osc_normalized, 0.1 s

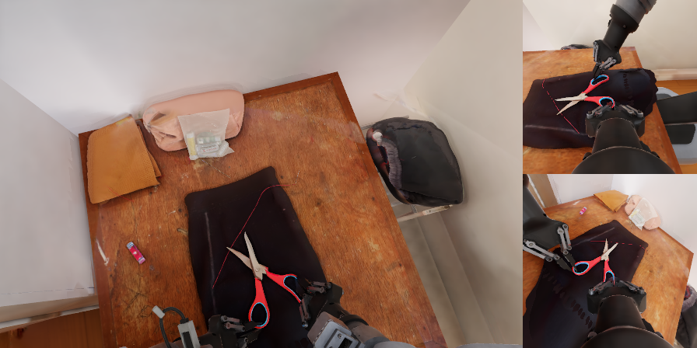R 328 -77 28, 51 19 -84, 66 -71 24, 4. L 264 21 25, -1 -62 -79, -100 1 0, 8. Camera 356 -8 752, 27 -8 -96, -26 -96 0

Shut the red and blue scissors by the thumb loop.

[0.001, -0.008, -0.004, -0.004, 0.000, -0.002, 1.00, -0.002, -0.038, 0.003, -0.007, 0.004, 0.085, 1.00]
